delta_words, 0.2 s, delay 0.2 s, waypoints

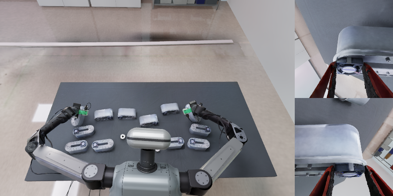R 387 1123 691, 9 78 62, -39 -55 74, 38. L -512 1134 660, -15 80 58, -20 55 -81, 38. Camera 1303, 2 82 57, 100 -2 0

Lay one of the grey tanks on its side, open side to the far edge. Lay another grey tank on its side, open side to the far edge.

R right 18 down 4 away 4 tipaway 5 cw 13 tipleft 12 close 38 L left 19 down 2 near 4 tipaway 8 ccw 13 tipright 10 close 38
